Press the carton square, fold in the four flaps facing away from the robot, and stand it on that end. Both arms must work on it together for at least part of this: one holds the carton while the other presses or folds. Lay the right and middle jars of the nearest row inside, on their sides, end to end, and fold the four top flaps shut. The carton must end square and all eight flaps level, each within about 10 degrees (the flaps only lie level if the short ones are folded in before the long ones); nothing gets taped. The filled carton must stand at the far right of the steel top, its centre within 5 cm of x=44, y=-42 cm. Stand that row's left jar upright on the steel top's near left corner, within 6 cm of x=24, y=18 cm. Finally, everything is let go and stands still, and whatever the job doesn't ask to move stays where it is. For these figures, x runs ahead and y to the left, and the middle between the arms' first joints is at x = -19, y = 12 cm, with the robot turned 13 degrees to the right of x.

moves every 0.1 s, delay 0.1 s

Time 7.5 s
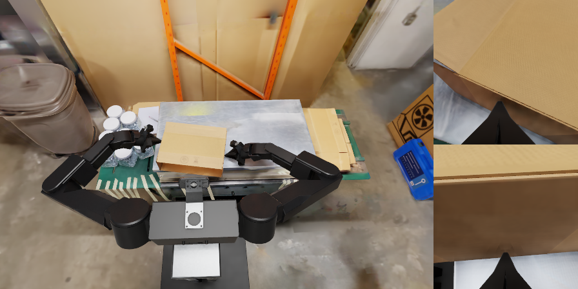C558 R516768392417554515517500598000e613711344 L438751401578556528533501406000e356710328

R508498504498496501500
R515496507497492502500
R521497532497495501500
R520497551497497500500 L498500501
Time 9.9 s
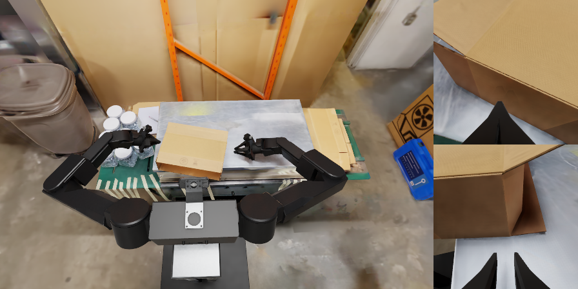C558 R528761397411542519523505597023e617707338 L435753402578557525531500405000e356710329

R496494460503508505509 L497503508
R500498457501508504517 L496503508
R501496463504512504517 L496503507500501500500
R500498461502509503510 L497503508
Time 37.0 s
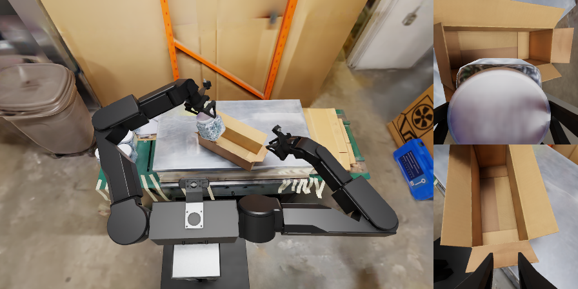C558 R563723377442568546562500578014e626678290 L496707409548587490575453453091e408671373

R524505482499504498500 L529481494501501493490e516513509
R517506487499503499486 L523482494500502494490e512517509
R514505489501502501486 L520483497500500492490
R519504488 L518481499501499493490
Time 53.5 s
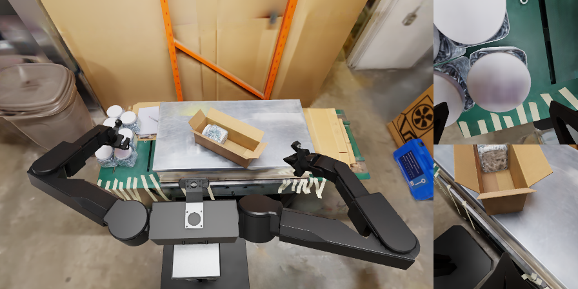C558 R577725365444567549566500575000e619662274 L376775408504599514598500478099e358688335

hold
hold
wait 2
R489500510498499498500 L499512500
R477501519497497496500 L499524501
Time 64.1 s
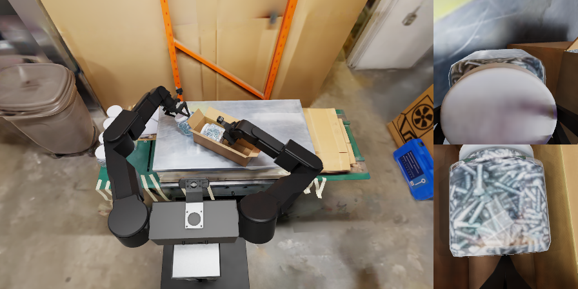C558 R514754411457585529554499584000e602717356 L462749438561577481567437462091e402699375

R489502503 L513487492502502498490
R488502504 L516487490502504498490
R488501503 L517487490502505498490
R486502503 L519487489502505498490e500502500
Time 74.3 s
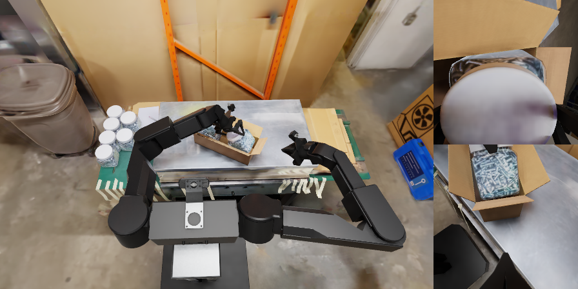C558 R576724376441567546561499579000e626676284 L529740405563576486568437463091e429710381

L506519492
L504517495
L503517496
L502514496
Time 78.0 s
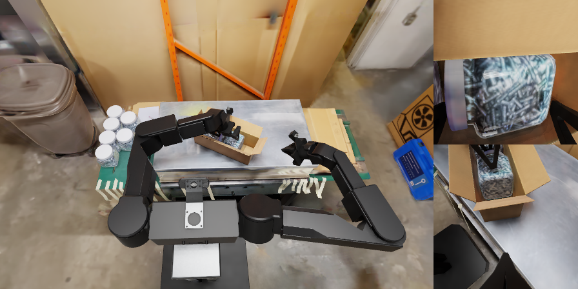C558 R576724376441567546561499579000e626676284 L519747408533594499586469460100e433698382

L496471503500500497500
L496462502498500494500
L495450504497500491500e482475498
L491446508497499489500e478474497
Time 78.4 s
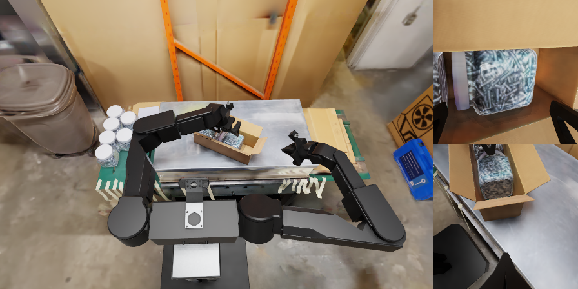C558 R576724376441567546561499579000e626676284 L519733407540591494583461460100e430691382

L491464510500499494500
L495485506500499497500
L499497503
L499498502
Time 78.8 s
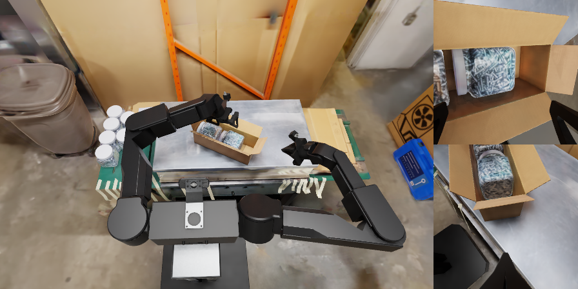C558 R576724376441567546561499579000e626676284 L518726409544590495581458459100e427686381

L498499502
L498499502
L498499502
L498499502
L498499502
L498499502
L499499502
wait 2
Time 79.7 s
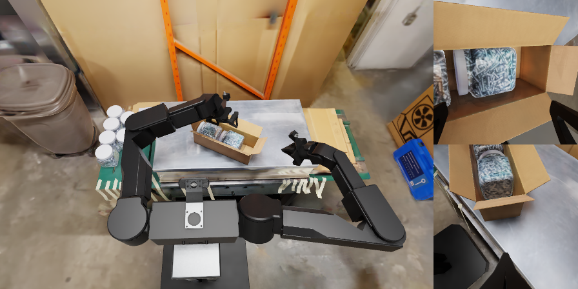C558 R576724376441567546561499579000e626676284 L517726409544590495581458460100e426686381

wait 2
L487497506501498498500
L474494513503497495500
L463492517503496493500
L477497507501499496500
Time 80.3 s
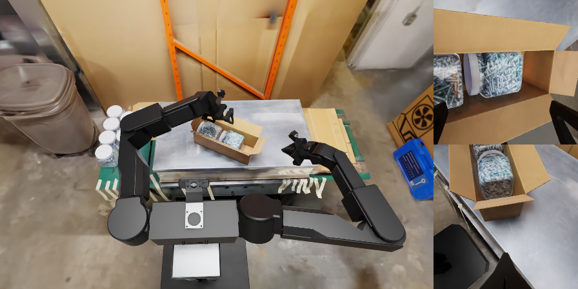C558 R576724376441567546561499579000e626676284 L508723415549587500581455463100e420687380

L482498503501500497500
L480495505503500495500
L471493509503499494500
L475497509501497496500
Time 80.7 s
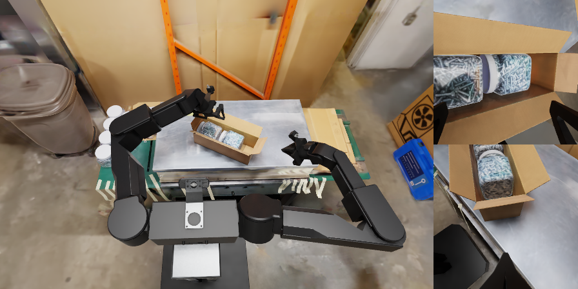C558 R576724376441567546561499579000e626677284 L496721420554584505579451464100e408689377

R494511507501501501500 L479496507502498496500
R488523514501502501500 L479494506503499494500
R480533514499500502500 L472494509503499494500
R482522507 L475497508501498496500
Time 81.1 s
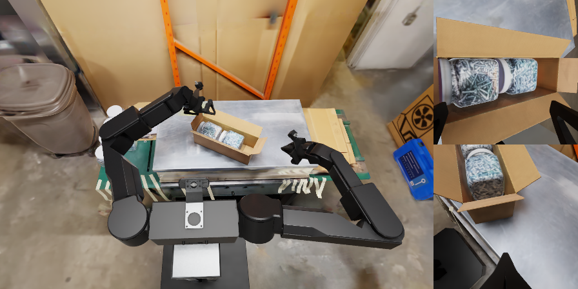C558 R575731382443565550565498576000e627678288 L488719423559580509577448463100e400692374

R479519505500499501500 L483502506501498497500
R476520511 L487506504501499496500
R470526509499498502500 L485509505501499496500
R460517511499497503500 L491517501496499492500
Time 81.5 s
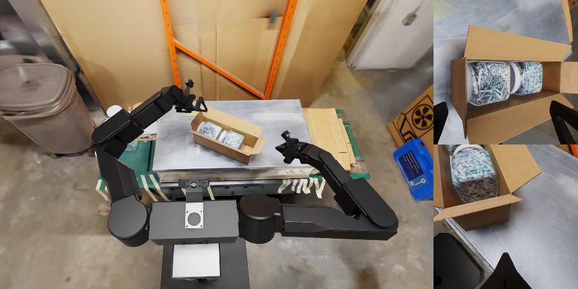C558 R570739387444564552568499574000e628683296 L481721426562577512575445464100e394696371

R459507511500497501500 L507522495492501489500
R464498508501496501500 L513522492492503491500
R464487508502495501500 L520513490496501496500
R467478511502497501500 L529501487499501498500
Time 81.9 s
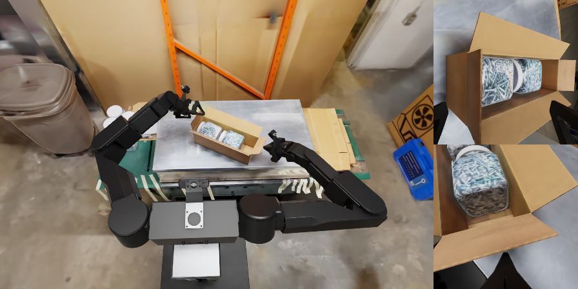C558 R559743391445567550568501573000e628690307 L482730425570571508570434472100e392704370

R471474510504497502500 L530495484500504498500
R468484509504496502500 L536499478500505498500e519514508
R468495510502497501500 L535504479500503499500e520517507
R465500511503496501500 L536511478501504498500
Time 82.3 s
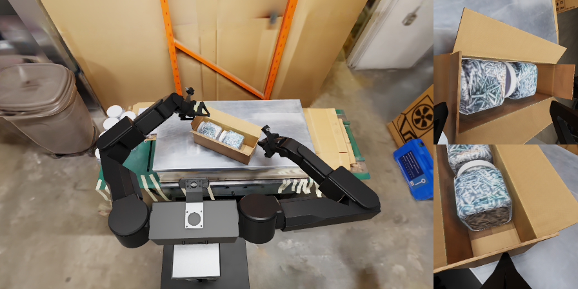C558 R552741396445566551568501573000e627694313 L490728423571570508569433472100e396706371

R466504508503496501500 L531517479500505499500
R479504502502497501500 L519515485500504500500
R486503499501497501500 L514512489
R492502498 L512507490
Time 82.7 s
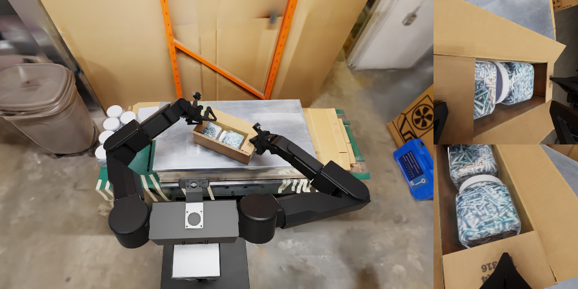C558 R544742399443564552567499574000e626698320 L495733420572569507568433471100e399711373

R493502497 L511505490500503500500
R504489495 L501492492500503500500
R516477494 L490480493500503500500
R531479499 L477481495
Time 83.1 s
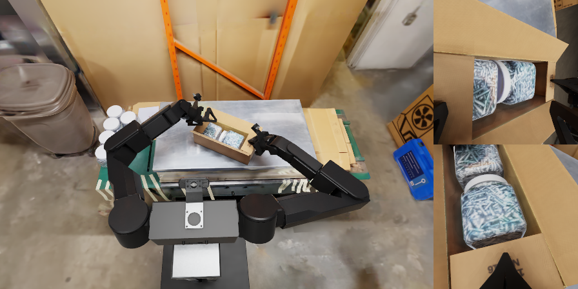C558 R544742395440566547563503577000e626697318 L495733418571570504568433470100e397711371

R542484506504502499500 L466487498
R546494509502503500500 L461494498
R531495508501504500500 L479497495
R527503513501504500500 L485500487
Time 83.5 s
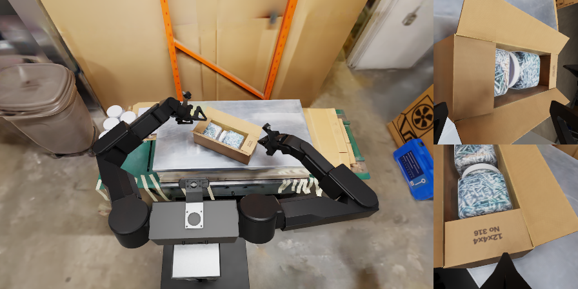C558 R558739397441565549564500577000e627693312 L481730418571570507568433470100e387709366

R523509516 L482504478
R527513518 L478506478e477514482
R522519523500503499500 L484511476e481517483
R511524525 L497512469
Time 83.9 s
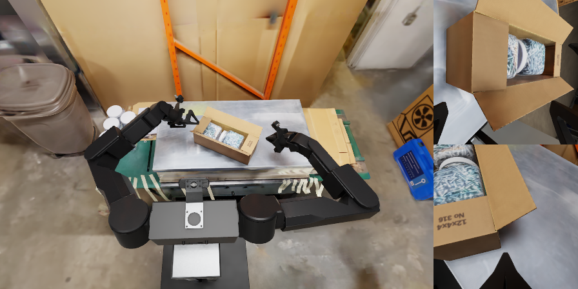C558 R566742403442564551565498576000e627694313 L474732412571570506568433471100e381712361

R508529528 L499513461501504500500
R496522527 L510508467
R484513526 L526503472
R473505520 L535499474501504499500
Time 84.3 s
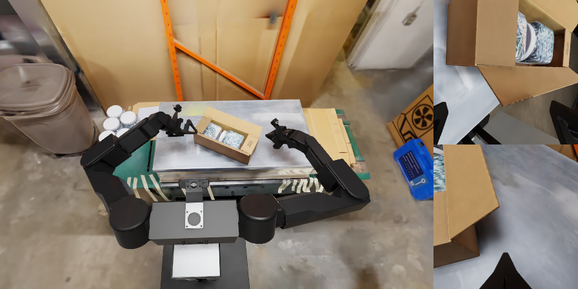C558 R565751413442564551566500575000e625699322 L474737404570571509570434472100e379716359

R475489514 L537490483500505498500
R482476511 L531482494500505498500e525500518
R484461503503499501500 L524479509501503499500
R484457494503498501500 L522477520
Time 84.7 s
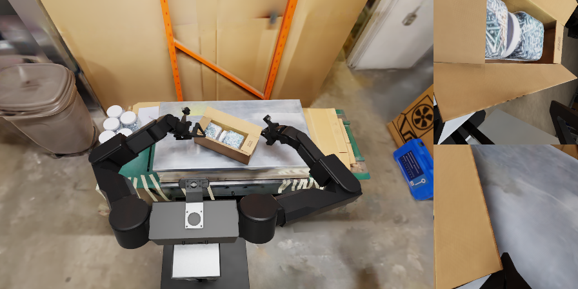C558 R559749417444566550568501574000e623701326 L485734400571570504567433469100e386716363

R479461482503497501500 L519486525
R479465478504497501500 L519495523
R476475474504496501500 L517504519
R474483474504496501500 L515508516
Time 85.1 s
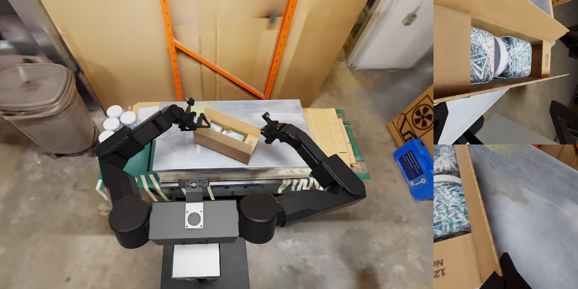C558 R554740409444566551568500574000e625698323 L490730411572569506567432469100e392714368

R476493474502496501500 L512510510
R480499476502496501500 L510510505
R487505482 L508504500
R491507487 L508498497
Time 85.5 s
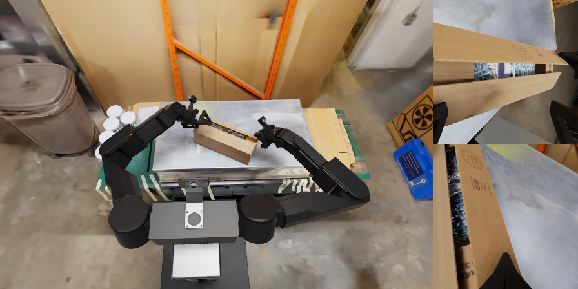C558 R549739404442564551566500575000e625697320 L490732414572569506567432469100e394713369

R494501493 L508482497
R495497493 L508468496
R496494495 L509459497
R496493496 L510469497
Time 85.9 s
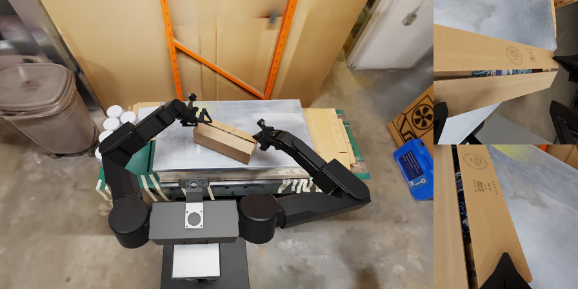C558 R549740403442564551566500575000e626697319 L490723414571570507568434469100e394709370

R497484497 L509486496
R496478497 L508496496
R496473498 L508498496
R496473499503499500500 L508499496
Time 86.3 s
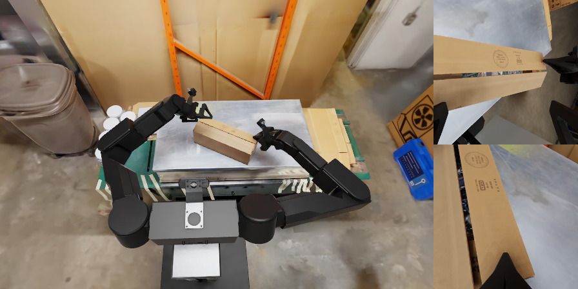C558 R549737402443566549566501575000e626696319 L490721414571570507568434469100e395707371

R496477498503499500500 L508499496
R496480498503499500500 L508498496
R496481498503499500500 L506498496
R496481498503499501500 L503499498
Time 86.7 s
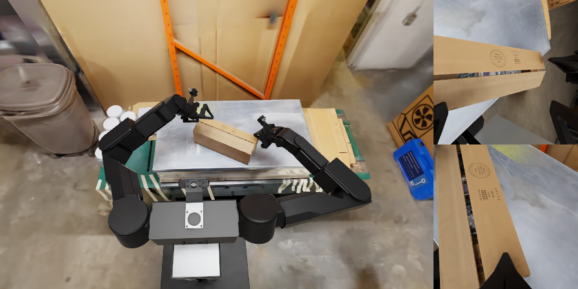C558 R549733402443566549566501575000e626696319 L492720413571570506568434468100e396707371

R496481498503498501500
R497481498503499500500
R497484499
R496487498503499501500
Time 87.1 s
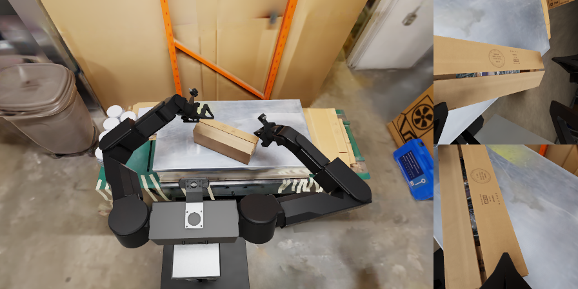C558 R549730402443565550566501575000e626695318 L492720413571570506567433468100e396707372

R496490497
R497491497
R497491498
R497491498
R497492498
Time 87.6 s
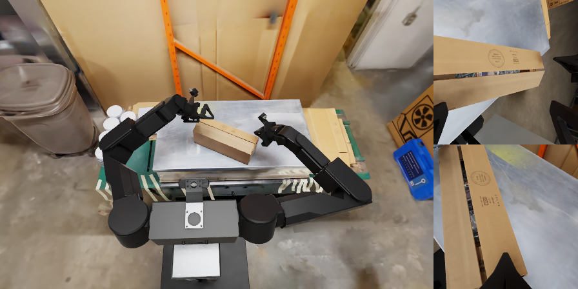C558 R549729402443565550566500575000e626695318 L492720413572570506567433468100e396707372

R498495499
R499498499
hold
hold
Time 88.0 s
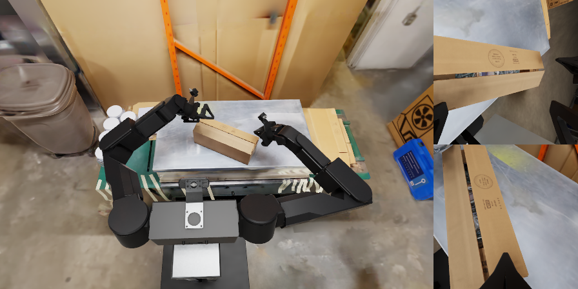C558 R548728402442564550566500575000e626695317 L492720413572570506567433468100e395707371

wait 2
R497500496502504501514 L485501500500500502500
R494501492505508503507 L470501500501500504500
R491505485506508502506 L458503502502499506500
R492510486502504501500 L463502505502497505500
R490511485501504502505 L466501503502498505500
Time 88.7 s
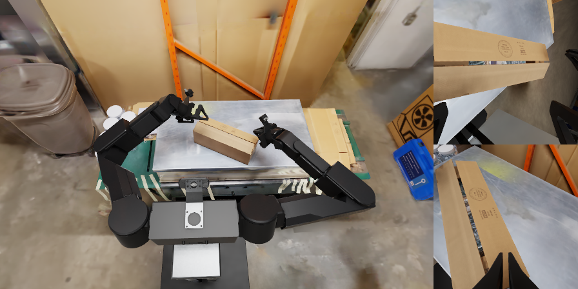C558 R547726399446556562574497567005e627694314 L482720413569572505570436469100e390705368

R492509488503508503505 L464503499502500506500
R490511483504508502500 L456503501503499507500
R489512484501504501500 L463503504502497506500e475483484
R489514485500503501500 L467503502502498506500e478481484
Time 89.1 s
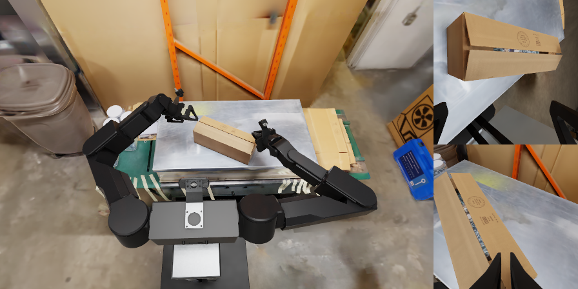C558 R545725396451549572582497557008e627694313 L471721412564576505573440467100e382702363

R492511488503507502500 L464503499502500506500
R489513484503508503500 L453504501502498507500
R486513485501503503500 L463504502501497505500
R484512487501502503509 L467502502502498505500
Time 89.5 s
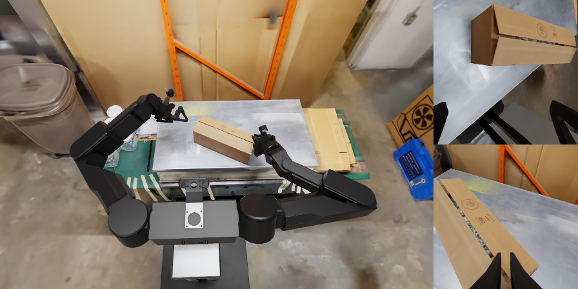C558 R545726393460542582589496546008e627696315 L459721412560580506577445466100e375697357

R489510492503507503509 L464502500502500506500e481481481
R485512489503507504505 L453503502502498507500e476477475
R483512489500501504500 L461502503501496506500
R486513491499502503505 L465504502501497505500
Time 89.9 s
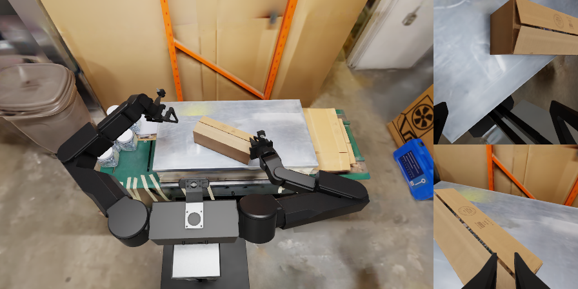C558 R542727392467534588593497536017e624702322 L448721410555584507579451464100e369692351

R494509496502509502505 L462505500501499506500
R486512494502507503500 L451504503502497507500e481484475
R481514492498501504500 L461502504501495504500e485482479
R490515495496505502507 L462501504501495505500
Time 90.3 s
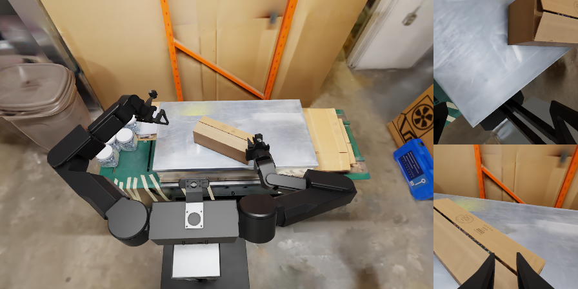C558 R541728391477529593597499524021e619711333 L436722410549587508582457462100e365689345

R496509500498510501507 L460504502501498506500
R487513501497509502505 L451504502501497506500
R488513501497505499500 L460502503501495504500e489487481
R491510507498505498507 L462502503501496504500e491485482
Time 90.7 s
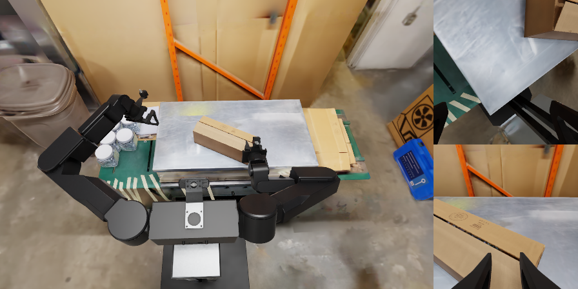C558 R539726390489528595599501511029e610721345 L424722409543590509584464460100e361685338

R501515509497512498506e482535509 L459502501501498506500
R501521513495515499500 L450504502501496506500
R500513514499511500500 L459504501500495504500
R507514508497514504507e459607450 L461503501501495504500e493489484
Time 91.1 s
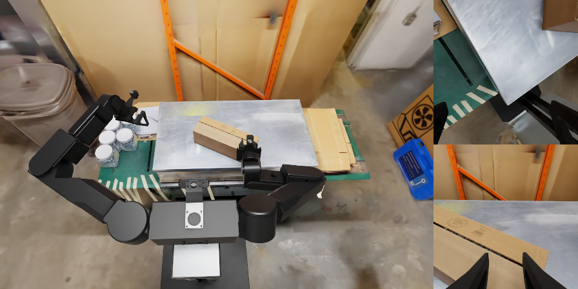C558 R538728392502530596600496499034e597742341 L412723409538592510586469460100e358681333

R508510510498516503507 L459504501501498506500e494487484
R505512512499518505500 L449504500501496507500
R505515508497512506500 L461504501500495504500
R503512510496510500507e457529490 L463507499500496504500
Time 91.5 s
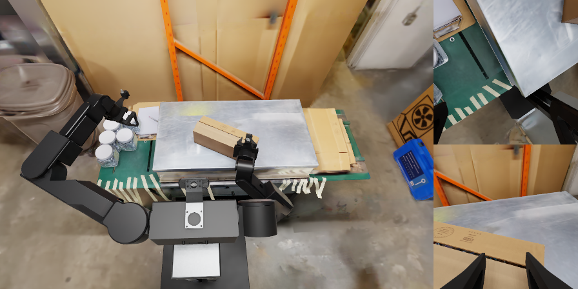C558 R538730395515530594599501483039e579769330 L402724409533594511588474460100e357679330

R506509511497514499507e444532490 L460508500501498506500
R498516511496515505500 L453510499501496506500e494492485
R498522511495512502505 L450513498501495506500e494491484
R503520511496512500505 L450514497501496507500
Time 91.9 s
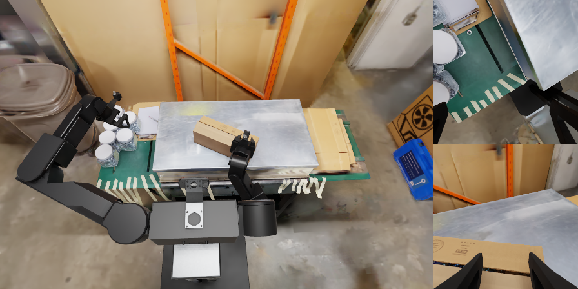C558 R540730398531529590594502467047e562778328 L390727408525596512589482458100e356678327

R500521510496511500500e456516488 L456515498501496506500
R496527509496505501500e457518478 L457520497500495504500
R496537504494502503500 L458523496500496504500
R501535503494501499500 L459525494499496504500e497500493
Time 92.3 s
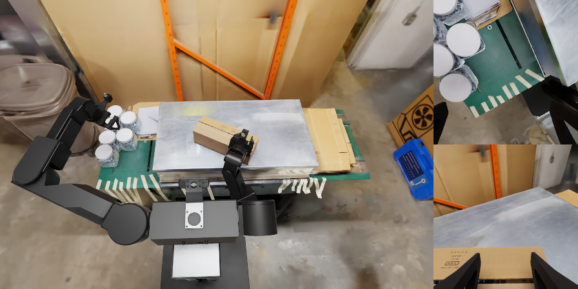C558 R540735401539529587591503458049e551782324 L378730409519597516590490457100e355678325

R501527503495501499500e488508479 L461530494498496503500e498500495
R500523502496500499500e485508480 L462531494499496504500
R499524499496501502500 L465526496500496503500
R496520500495500501500 L468532493499497502500
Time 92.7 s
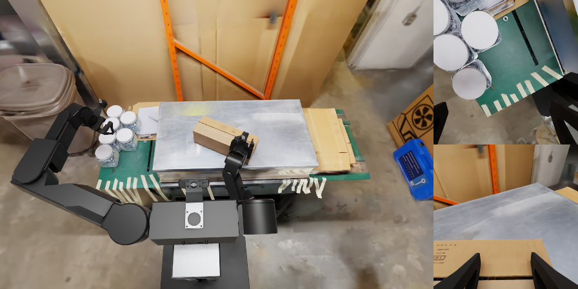C558 R542740401541528587591501457049e550784318 L368741409516597517590493457100e355679325

R497515501496500500500 L468539493499496503500
R497513501497500500500 L469542491498496503500
R497513501496500500500e489503492 L477528491498497503500
R494507498496499500500e487503495 L478527493498497503500
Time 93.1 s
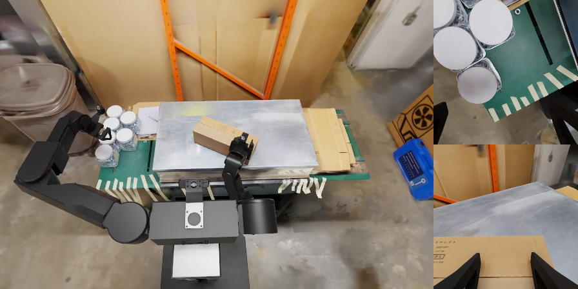C558 R542740401541528587591500457049e549784317 L362752408513598517591495459100e355682326

R492501494496499502500 L478531495499498503500
R492490492 L473541492498497504500
R493490494 L479531492497498503500
R486491488501494500500 L484528495498499503500
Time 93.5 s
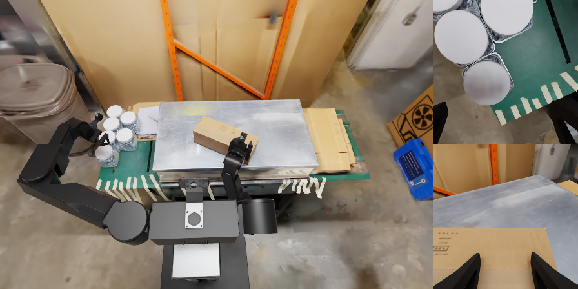C558 R540741400540534585591499458049e546785316 L355763406511598517592497461100e355686328

R479493482500489500500 L484531499
R473493476501486500500e495505480 L480540494498500503500
R481498481500491500500e492505480 L480531493497499504500
R480500479500490501500 L486514495498498503500
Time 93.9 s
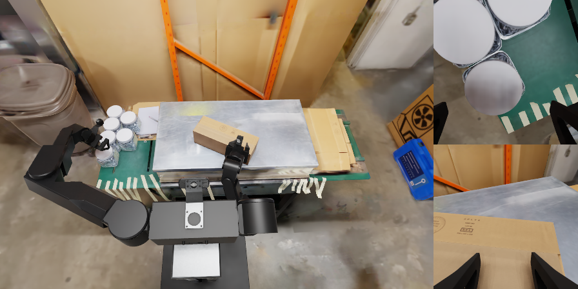C558 R534739393529535589595498470049e546786313 L351774407509598518592498461100e356689332

R471497478500486501500 L493503497
R473498476500487500500 L495502497
R472504485499485499508 L496502497
R467509492498482497508 L496503497
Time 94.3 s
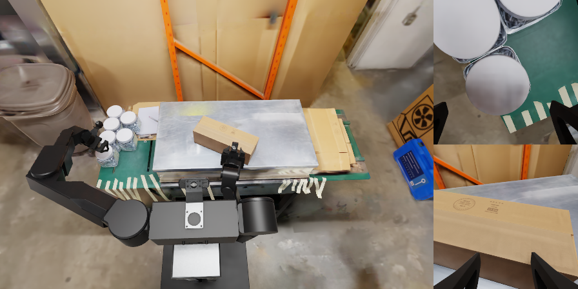C558 R522740386509536593600499491054e548786308 L350775407509598517592499461100e357690333

R468515498498481494514 L496502497
R466518502498481494510 L497502497
R468521505498482492514e518497499 L497501498
R465525507496481493510 L498501498
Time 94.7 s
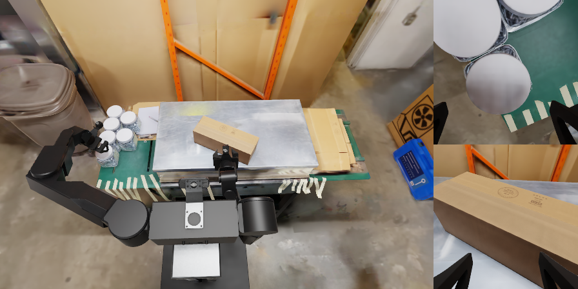C558 R510743386489536593599494514069e553785308 L350775406508598517592499461100e357690333

R467527508495482493514 L498500499
R468526509497482492510 L498500499
R467523510498481492514 L498500499
R468523510497482492510 L498500499
